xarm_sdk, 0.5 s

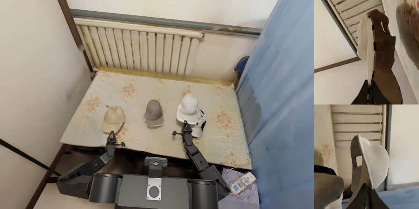R 522 -203 194, 99 8 14, -14 0 99, 4. L 452 353 93, 99 9 12, 8 37 -92, 4. Camera -118 -3 1204, 62 2 -79, 5 -100 2
right.set_servo_cartesian([522.0, -203.0, 194.4, 82.1, 0.4, 94.3])
right.set_gripper_position(35)
left.set_servo_cartesian([452.0, 352.9, 93.0, -82.4, 21.1, -81.9])
left.set_gripper_position(35)

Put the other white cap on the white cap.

right.set_servo_cartesian([501.0, -266.0, 173.9, 82.1, 0.3, 87.6])
right.set_gripper_position(0)
left.set_gripper_position(0)
